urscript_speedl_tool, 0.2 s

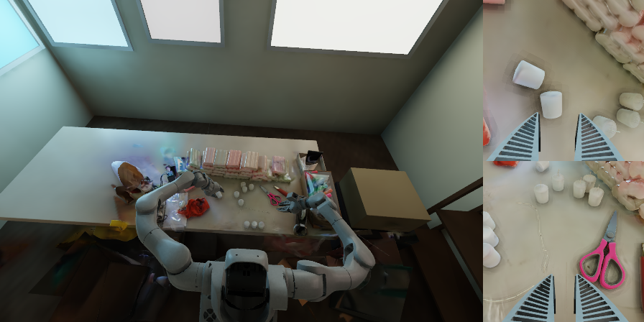R 298 1256 614, -53 80 26, 44 0 90, 28. L -120 1259 715, 29 93 24, 82 -37 43, 53. Camera 1327, 2 78 63, 100 -3 0

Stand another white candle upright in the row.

speedl(in_tool([0.000, 0.000, 0.000, 0.00, 0.00, 0.00]), a=5) # right
rq_move(191) # right
speedl(in_tool([0.019, -0.009, 0.002, 0.10, -0.07, -0.13]), a=5) # left
rq_move(141) # left
